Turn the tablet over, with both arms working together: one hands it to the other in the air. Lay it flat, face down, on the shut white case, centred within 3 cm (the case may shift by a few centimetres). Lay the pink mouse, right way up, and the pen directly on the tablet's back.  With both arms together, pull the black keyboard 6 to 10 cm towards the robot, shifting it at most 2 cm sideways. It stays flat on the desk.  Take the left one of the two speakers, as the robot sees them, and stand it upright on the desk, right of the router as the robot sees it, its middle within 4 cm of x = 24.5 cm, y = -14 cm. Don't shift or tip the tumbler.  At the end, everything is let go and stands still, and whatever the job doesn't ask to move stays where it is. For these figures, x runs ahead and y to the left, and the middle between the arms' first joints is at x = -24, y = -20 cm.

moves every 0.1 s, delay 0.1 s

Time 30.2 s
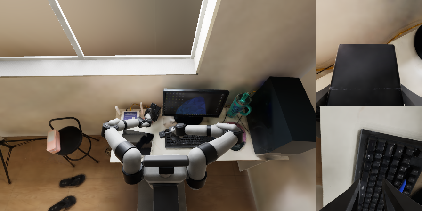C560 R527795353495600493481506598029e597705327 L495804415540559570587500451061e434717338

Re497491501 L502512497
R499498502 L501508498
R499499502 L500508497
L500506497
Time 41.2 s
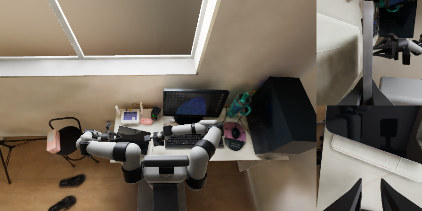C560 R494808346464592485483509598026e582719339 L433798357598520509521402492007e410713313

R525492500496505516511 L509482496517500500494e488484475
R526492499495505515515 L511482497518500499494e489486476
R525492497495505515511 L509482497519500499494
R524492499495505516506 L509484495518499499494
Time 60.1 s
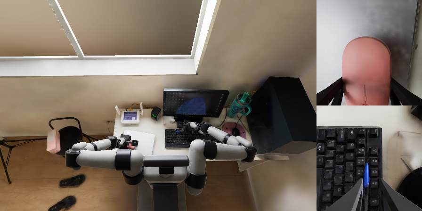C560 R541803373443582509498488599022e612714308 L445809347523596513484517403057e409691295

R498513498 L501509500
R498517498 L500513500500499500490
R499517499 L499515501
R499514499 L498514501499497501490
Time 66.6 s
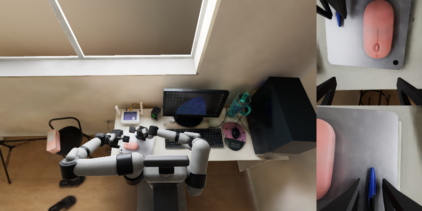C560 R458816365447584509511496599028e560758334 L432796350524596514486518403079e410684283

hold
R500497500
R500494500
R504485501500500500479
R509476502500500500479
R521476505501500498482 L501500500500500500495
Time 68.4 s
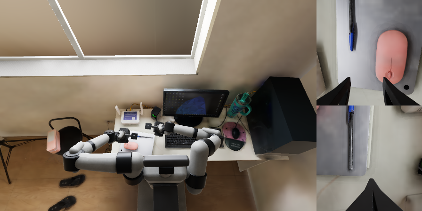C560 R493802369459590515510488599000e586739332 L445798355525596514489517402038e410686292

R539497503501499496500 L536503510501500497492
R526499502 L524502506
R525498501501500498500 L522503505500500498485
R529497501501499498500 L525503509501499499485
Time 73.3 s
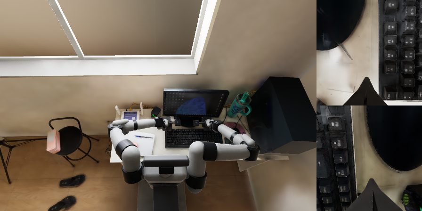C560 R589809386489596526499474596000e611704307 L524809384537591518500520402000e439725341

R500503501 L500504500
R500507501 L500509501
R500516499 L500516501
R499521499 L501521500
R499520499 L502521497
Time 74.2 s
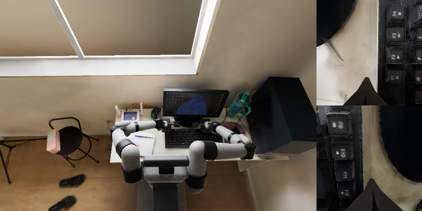C560 R589818384489597521498479598000e610710310 L523819383536592515501515401000e441731341

R501500481483501500500 L501500480484500500500
R501500481486501500500 L501499479487500500500
R501501481490501500500 L501500479490501500500
R501502479493502500500 L500501479493501500500
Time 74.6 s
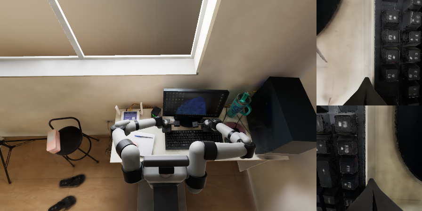C560 R589817380490599504497496600000e609709311 L524818378537593499501499400000e442730341

R500503476495502500500 L500501477496501500500
R501504474495502500500 L500501476
R501504474495502500500 L499502478498500500500
R501505473494502500500 L499503478
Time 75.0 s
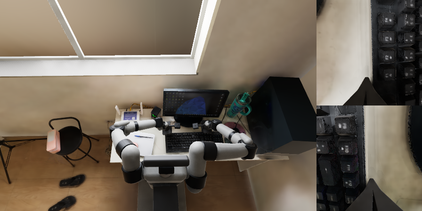C560 R589816375491600501497499600000e610707309 L524817372538592495501495400000e440729340

R501505472494501501500 L499503478
R501505471494501501500 L499503477497501500500
R501506469494502500500 L498504475496501500500
R501506471494502500500 L498504478497500501500
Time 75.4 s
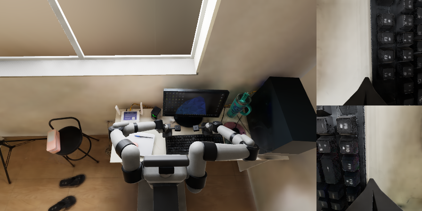C560 R589815370491600498497502600000e610705307 L525817367538592495501494400000e439730339

R501507473494502501500 L498504481
R501506477494502501500 L498503484
R501505480495502500500 L498502487
R500498484495501500500 L498495492
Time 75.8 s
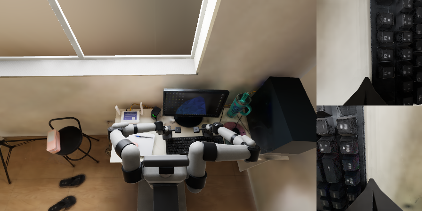C560 R589815367491600497498503600000e611703305 L525817363538592494501493400000e438730339

R500491487496501501500 L498488495
R501477491497502501540 L498474498499501500540
R503467493498502500540 L497463500499501500540
R507460498500501500540 L495459500500500500540e487481497
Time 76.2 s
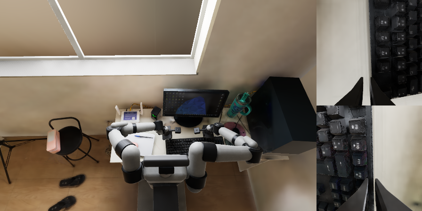C560 R589810363490599492498508600019e611699303 L524811361537592491500490400019e436727339

R509461495499501500540 L491461500501500500540e485481495
R508471494499502500540 L491473496500500500540
R504480496500501500532 L492482498500500501533
R501491496500501501515 L496490500500500500517
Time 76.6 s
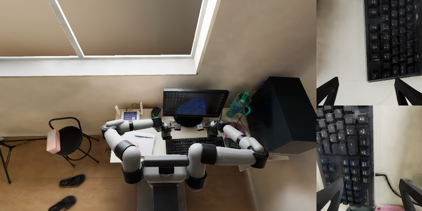C560 R592796363491599492498508600079e610691296 L522797360538592491500491400079e432721338

R500498497499501501505 L499495500500500500506
R499500497
R498501497
R498501497
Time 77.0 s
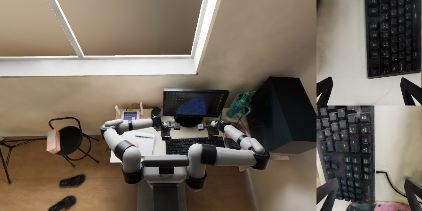C560 R593794362491599492498508600088e610690295 L521796360537592491501490400089e431719337

R498501498
hold
hold
hold
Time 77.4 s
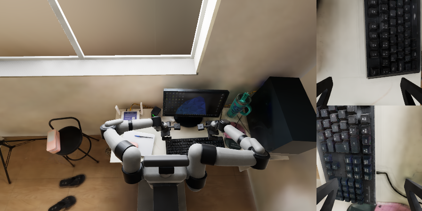C560 R592794362491599492499508600088e610690295 L521796360537592491501490400089e431719337

hold
hold
hold
hold
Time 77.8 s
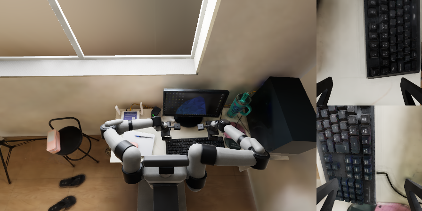C560 R592794362490599492499508600088e610690295 L521796360537592491500490400089e431719337

hold
hold
hold
hold
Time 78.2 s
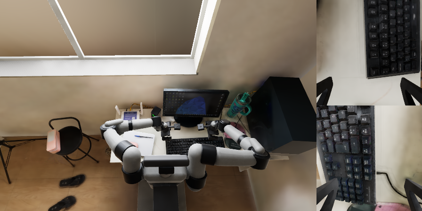C560 R592794362490599492499508600088e610690295 L521796360537592491500490400089e431719337

hold
hold
hold
hold
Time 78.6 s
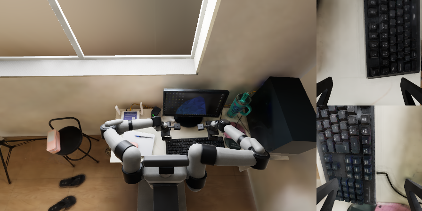C560 R592794362490599492499508600088e610690295 L521796360537592491500490400089e431719337

done
